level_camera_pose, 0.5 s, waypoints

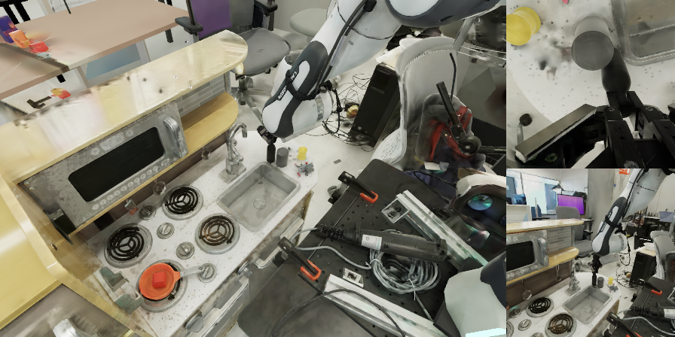R 64 652 705, -13 97 21, -83 1 -55, 16. Camera 755, 0 75 66, 100 0 0
R516663426487597521417501445016

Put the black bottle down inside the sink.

R514644419479597515443500418000
